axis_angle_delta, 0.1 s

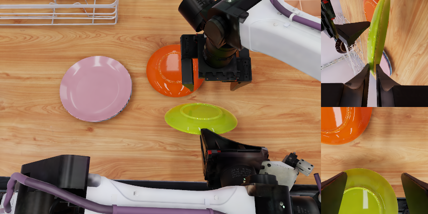R 271 -88 90, 18 -1 -98, 1 -100 1, 84. L 134 -68 152, 83 0 -56, -56 2 -83, 6. Camera -8 14 698, 35 2 -94, 1 -100 -1

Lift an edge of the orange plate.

left position: 0.3 0.9 0.5; rotation: -0.74 0.51 0.45 4.0; gripper: 0.0
